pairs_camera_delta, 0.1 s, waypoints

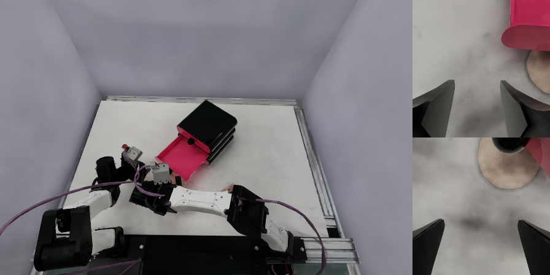R -168 233 879, -14 -9 99, 98 -12 13, 88. L -274 122 943, 49 -40 78, 84 46 -29, 58. Camera 938, 3 -55 -84

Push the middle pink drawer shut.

R: position x=+3 y=+0 z=+0 rotation rx=+2.3 ry=+1.4 rz=-0.3 grip=+1 | L: position x=+0 y=+0 z=+0 rotation rx=-0.1 ry=+0.3 rz=+0.6 grip=+1
